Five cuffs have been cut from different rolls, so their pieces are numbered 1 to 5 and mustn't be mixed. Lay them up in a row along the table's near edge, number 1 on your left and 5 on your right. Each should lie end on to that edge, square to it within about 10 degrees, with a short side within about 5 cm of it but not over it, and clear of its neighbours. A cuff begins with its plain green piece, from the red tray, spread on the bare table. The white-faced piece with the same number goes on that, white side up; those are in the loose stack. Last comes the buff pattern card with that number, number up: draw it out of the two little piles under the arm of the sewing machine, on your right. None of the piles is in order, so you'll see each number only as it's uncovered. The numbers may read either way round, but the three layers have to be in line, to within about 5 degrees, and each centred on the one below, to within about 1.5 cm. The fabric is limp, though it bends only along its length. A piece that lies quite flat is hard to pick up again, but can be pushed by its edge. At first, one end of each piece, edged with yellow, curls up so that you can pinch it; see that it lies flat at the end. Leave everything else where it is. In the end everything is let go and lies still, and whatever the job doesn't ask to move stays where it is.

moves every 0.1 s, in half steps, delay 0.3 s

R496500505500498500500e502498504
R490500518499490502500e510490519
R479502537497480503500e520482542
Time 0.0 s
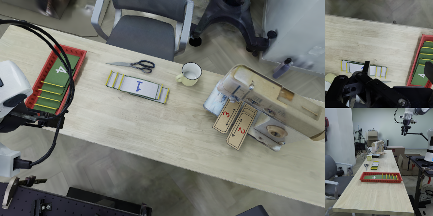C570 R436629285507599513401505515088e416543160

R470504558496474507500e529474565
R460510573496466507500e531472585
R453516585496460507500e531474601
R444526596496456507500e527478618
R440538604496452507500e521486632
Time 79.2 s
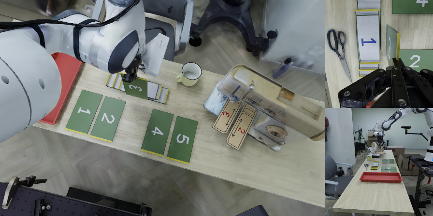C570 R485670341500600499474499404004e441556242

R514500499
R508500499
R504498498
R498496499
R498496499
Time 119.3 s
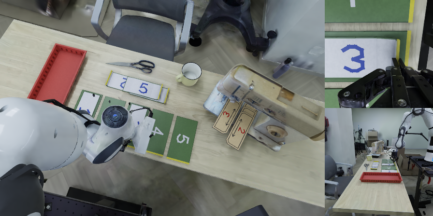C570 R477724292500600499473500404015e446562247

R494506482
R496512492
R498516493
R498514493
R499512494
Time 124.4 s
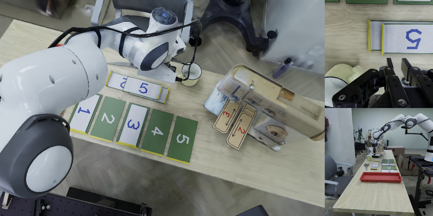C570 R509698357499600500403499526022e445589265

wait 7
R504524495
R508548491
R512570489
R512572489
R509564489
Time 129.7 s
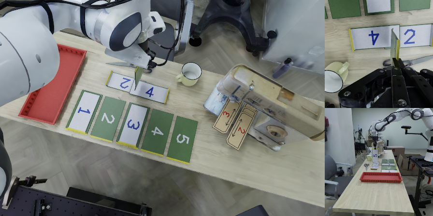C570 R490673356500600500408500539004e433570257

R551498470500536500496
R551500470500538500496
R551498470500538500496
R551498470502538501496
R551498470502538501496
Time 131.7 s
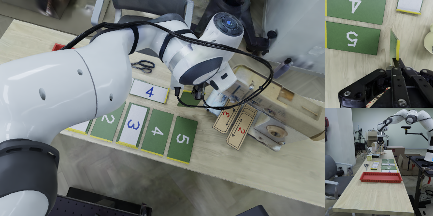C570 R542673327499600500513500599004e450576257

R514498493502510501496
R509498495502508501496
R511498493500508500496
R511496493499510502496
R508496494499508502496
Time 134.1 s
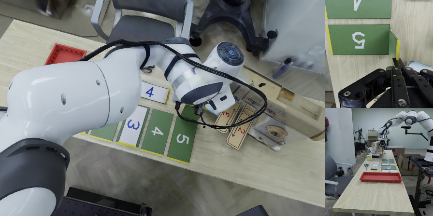C570 R544686315499600499527501596004e450577257

R485536446
R485540446
R482544449
R484544450
R487544450
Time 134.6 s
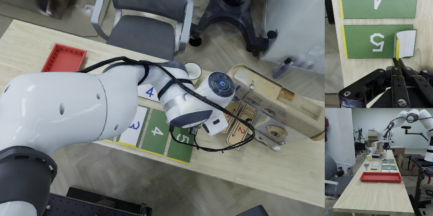C570 R540696300499600499528501596004e448572255

R487546453
R486550454
R486552457
R489552463
R491550467
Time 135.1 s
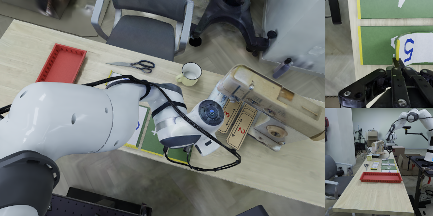C570 R537708286499600499528501596004e449572255

R495544475
R497538482
R496530492
R498526493
R498520496
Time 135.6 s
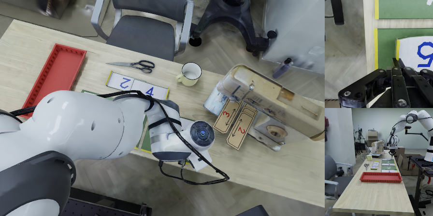C570 R534719278499600499527501596004e452575255

R498516496
R500508497501498498518
R501504498501498498518
R494504485500500500517
R490504474502500501507
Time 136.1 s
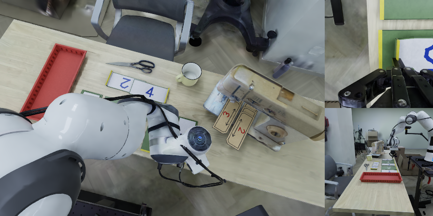C570 R534724276499600500527500596005e454577256

R490504471
R494508482
R495512491
R495516493
R498514493
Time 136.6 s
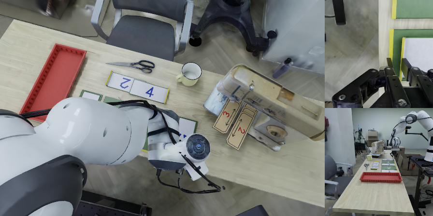C570 R533724271499600500527500596022e455576255

R499514494
R500514497
R500514497
R500510500
R502504501
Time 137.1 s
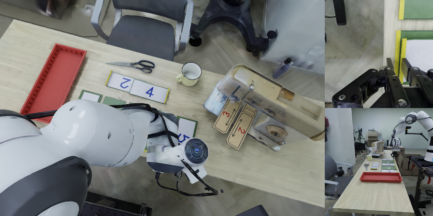C570 R532727269499600500527500596022e456577255

hold
hold
hold
hold
hold
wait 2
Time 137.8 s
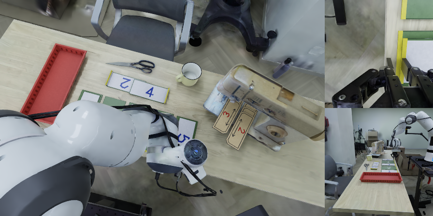C570 R532728269499600500527500596022e457578255

hold
R497480513500492500500
R494460526500484500500
R488444549500474500500
R484444557497466500500
R486452561497462500500
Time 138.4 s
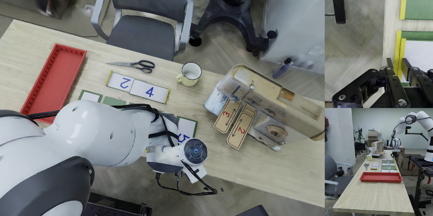C570 R532725272500600501521499598022e455576255

R487452559497462500500
R488450558499462502500
R487448559499462502500
R487450559499464502500
R488454558497466500500
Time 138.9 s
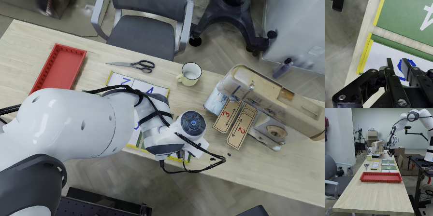C570 R529712289500600500485500599022e449571253

R488460555497466500500
R488466555500466500500
R488474555500468500500
R488478558499468502500
R489486564497466500500
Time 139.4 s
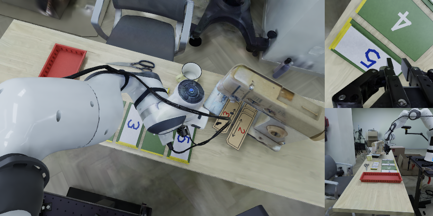C570 R525702306500600500453500588022e446568253

R490492565497468500500
R490498562498468499500
R489498564499468502500
R490500565499470502500
R492500566499468502500
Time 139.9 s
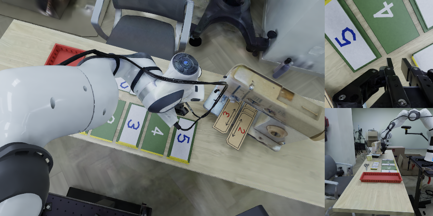C570 R522699323500600500428500569022e446572256

R492498563498468499500
R491498555498472499500
R496498536498482499500
R497498529499486502500
R500498526499486502500
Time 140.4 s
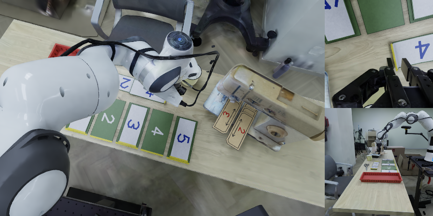C570 R519699341500600500411500546022e448580260

R497496529497488500500
R498500522498490499500
R498498509498494499500
R501498506498494499500
R501496508498494499500
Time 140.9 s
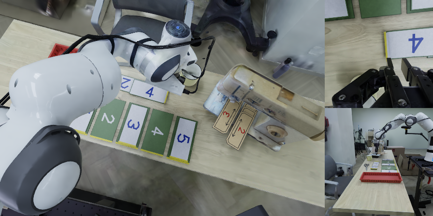C570 R518699348499600500406499535022e450585262

R497498513498494499500
R500498510498494499500
R500498510499492502500
R499498507
hold
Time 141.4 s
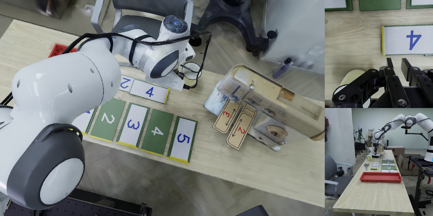C570 R517699351500600500405500530022e450587263

hold
hold
R503498497
hold
hold
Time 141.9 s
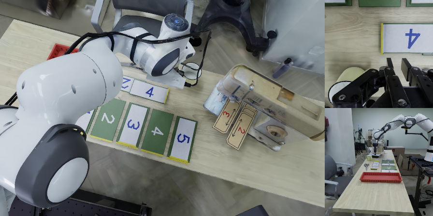C570 R517699353499600500404499527022e451589263

hold
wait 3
R504522495
R506546489
R511568486
R512572489
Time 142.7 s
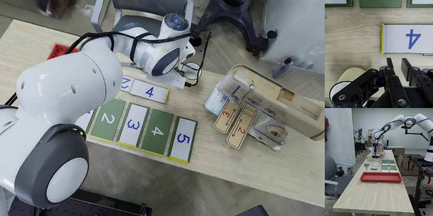C570 R517699352499600499404499528022e451590263

R512566489
R507538495
R503532500
R502532501
R504536498
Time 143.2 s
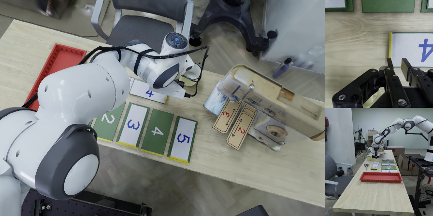C570 R520716348500600498404500528022e454596265

R504532501
R500520503
R499522504
R502522504
R502516504
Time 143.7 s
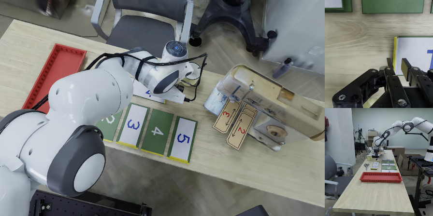C570 R520722347499600498404500528022e455601265

R500514503
R500516503
R499518504
R499510504
R500504503
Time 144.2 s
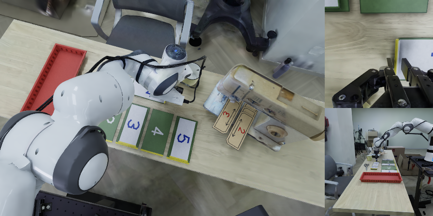C570 R520727347499600498404500528022e455604266

hold
R500502503501500498478
R500504503501500498478
R499504502500500500482
R501502498500500500491
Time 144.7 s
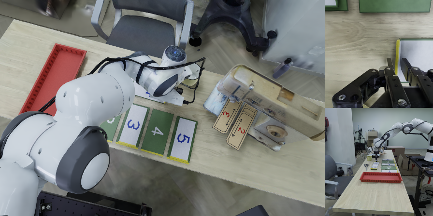C570 R521728347500600499404500527018e456605266

R501502498
R500502500
hold
hold
R496478502
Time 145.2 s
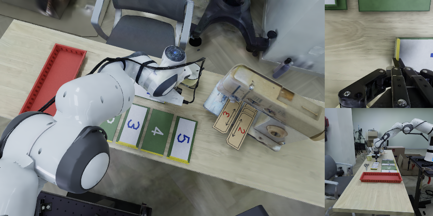C570 R520728347500600499404500527004e455603266

R493452502
R481414505
R471394504
R454396506
R444402508
R433410512
R426410514
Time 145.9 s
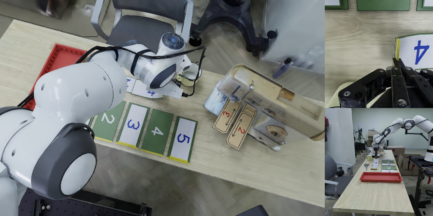C570 R515709350500600500404500527004e450591264

R433410512
R440408510
R463416503
R478424498
R498450490499508502496
